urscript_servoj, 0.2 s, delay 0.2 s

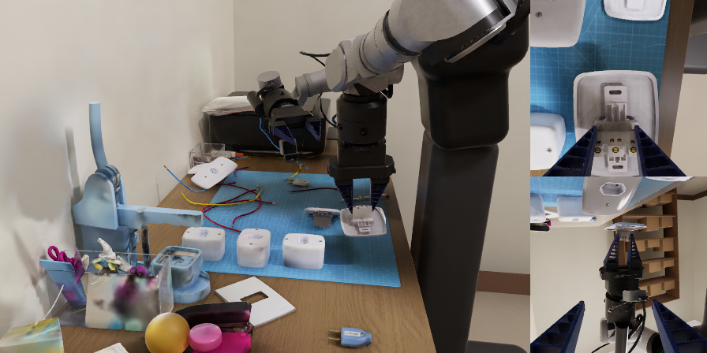R joints -43 -31 30 -56 -119 94 -12, 292 -23 172, -40 87 -29, -91 -40 6, 61. L joints -39 87 -65 -143 64 59 104, 162 214 103, -6 -22 -97, -99 -7 8, 36. Camera 209 1135 481, 15 -93 -33, -99 -16 0
servoj([-0.7568, -0.5490, 0.5276, -0.9813, -2.0740, 1.6440, -0.2063]) # right
rq_move(104) # right
servoj([-0.6767, 1.5172, -1.1397, -2.5010, 1.1142, 1.0366, 1.8137]) # left
rq_move(166) # left

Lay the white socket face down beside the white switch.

servoj([-0.8507, -0.5607, 0.5759, -0.9186, -1.9913, 1.6901, -0.2996]) # right
servoj([-0.5537, 1.4213, -1.2363, -2.4820, 0.7650, 1.0470, 1.7629]) # left
rq_move(255) # left
